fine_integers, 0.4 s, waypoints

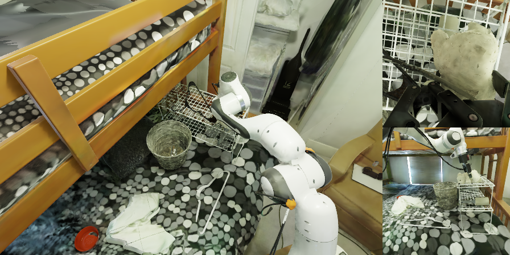R 764 -35 406, 23 -27 -94, -60 -79 8, 76. Camera 21 418 1213, 65 -19 -74, -28 -96 0
76390,-3462,40648,27724,-9132,4562,7579

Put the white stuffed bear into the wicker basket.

76138,-2876,43245,27664,-9112,4483,3548
